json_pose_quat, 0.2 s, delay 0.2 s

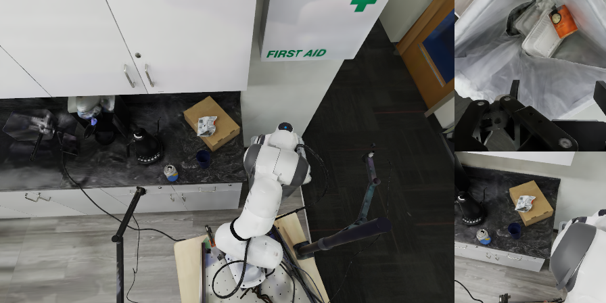R 490 -364 36, 8 -11 -99, 81 59 0, 80. Camera -60 96 1356, 43 -11 -90, -25 -97 0
{"arm": {"position": [0.490, -0.364, 0.036], "rotation": [0.060, 0.451, 0.890, -0.029], "gripper": 0.080}}

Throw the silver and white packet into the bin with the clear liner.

{"arm": {"position": [0.491, -0.361, 0.039], "rotation": [0.063, 0.449, 0.891, -0.030], "gripper": 0.078}}
